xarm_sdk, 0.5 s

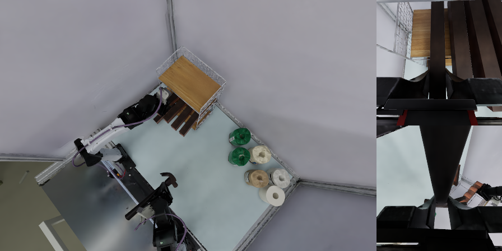R 138 -13 244, 9 66 -74, 9 74 67, 29. L 424 320 270, 85 10 -52, 11 -99 -1, 33. Camera 295 -15 1124, 16 19 -97, 77 -64 0
right.set_servo_cartesian([137.6, -12.6, 244.3, 138.0, 0.1, 172.8])
right.set_gripper_position(288)
left.set_servo_cartesian([423.9, 320.3, 270.4, -179.0, -58.4, 5.8])
left.set_gripper_position(330)

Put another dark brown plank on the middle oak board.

right.set_servo_cartesian([137.6, -12.7, 244.3, 138.0, 0.1, 172.8])
right.set_gripper_position(0)
left.set_servo_cartesian([419.9, 319.9, 275.7, -179.2, -57.4, 6.0])
left.set_gripper_position(478)
